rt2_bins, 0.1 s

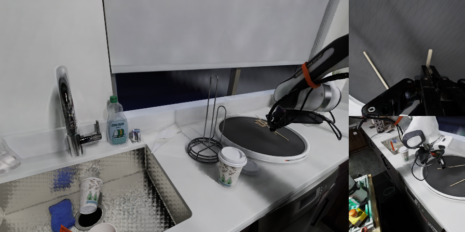R 616 -165 93, 34 -14 -93, 38 93 1, 3. Camera 135 556 462, 84 -36 -41, -37 -93 4

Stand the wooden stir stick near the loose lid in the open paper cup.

0 128 131 131 130 131 126 255
